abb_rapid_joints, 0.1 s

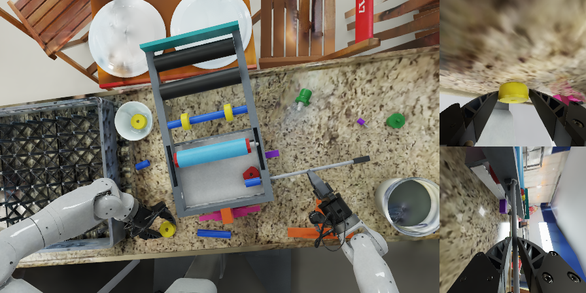R joints -80 11 26 -101 -21 -20 -46, 399 -360 94, 81 56 -19, 20 4 98, 10. L joints 154 49 -115 -112 138 25 43, 200 98 17, -49 -49 -72, 71 -71 0, 65. Camera 476 -204 1101, 0 12 -99, 1 -99 -12
T_ROB_R: MoveAbsJ [-80.0,10.9,26.1,-101.4,-20.8,-20.1,-45.7], vmax, fine, tool0;
T_ROB_R: g_MoveTo 9.8;
T_ROB_L: MoveAbsJ [154.1,49.5,-115.2,-112.5,137.7,25.4,42.7], vmax, fine, tool0;
T_ROB_L: g_MoveTo 65.2;

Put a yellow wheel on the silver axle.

T_ROB_R: g_MoveTo 0.0;
T_ROB_L: g_MoveTo 62.0;
